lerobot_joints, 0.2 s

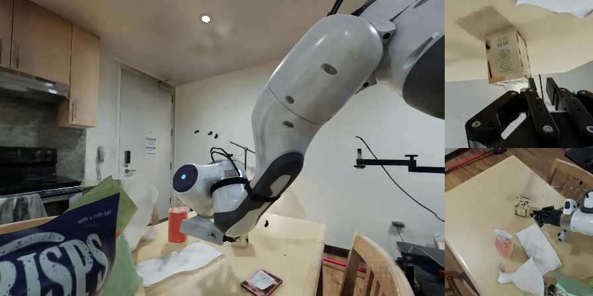R joints 49 74 -52 -90 -13 142 117, 720 -70 133, 24 -81 -53, 97 20 13, 21. Camera 349 506 364, 54 -84 4, -84 -54 1
{"j1.pos": 49.0, "j2.pos": 73.9, "j3.pos": -51.9, "j4.pos": -89.6, "j5.pos": -13.3, "j6.pos": 141.6, "j7.pos": 116.7, "grip.pos": 24}

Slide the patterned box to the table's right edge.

{"j1.pos": 44.6, "j2.pos": 76.8, "j3.pos": -48.5, "j4.pos": -83.3, "j5.pos": -9.6, "j6.pos": 139.4, "j7.pos": 120.1, "grip.pos": 52}
